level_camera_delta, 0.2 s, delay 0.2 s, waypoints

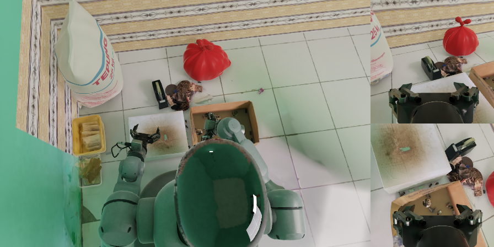R 113 1317 411, -27 91 32, 20 -27 94, 97. L -160 1263 397, 11 60 79, 99 1 -15, 97. Camera 1509, 1 95 31, 100 -2 0

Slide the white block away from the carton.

R459508500496480494500
